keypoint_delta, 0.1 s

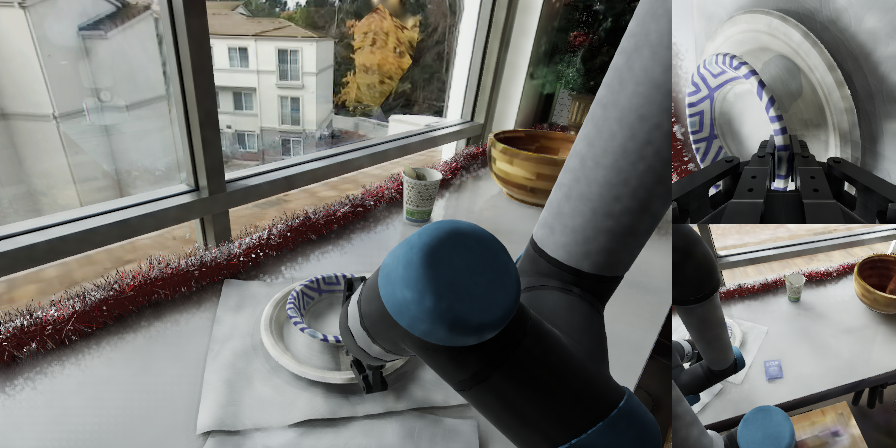R 29 353 370, -16 77 62, 18 64 -75, 10. Camera 390, 1 45 89, 100 -3 0

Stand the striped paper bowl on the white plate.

R501503500497495505499503495
